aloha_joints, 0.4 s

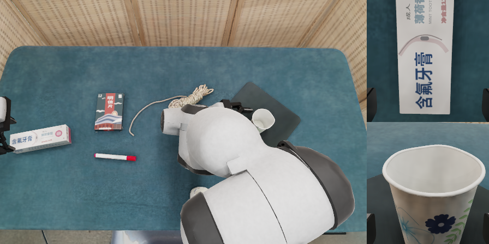R joints 30 43 -8 -112 -64 106 108, 546 -256 42, 14 -93 -35, -99 -15 0, 85. L joints 16 14 14 -130 -6 144 67, 460 525 106, -1 0 -100, -97 -23 1, 85. Camera 233 -21 857, 36 1 -93, 3 -100 0
[0.281, 0.252, 0.247, -2.269, -0.103, 2.507, 1.166, 1.00, 0.522, 0.751, -0.143, -1.949, -1.124, 1.854, 1.878, 1.00]

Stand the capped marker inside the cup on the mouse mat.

[0.281, 0.252, 0.247, -2.269, -0.103, 2.507, 1.166, 1.00, 0.471, 0.541, -0.068, -2.043, -0.997, 1.958, 1.760, 0.98]
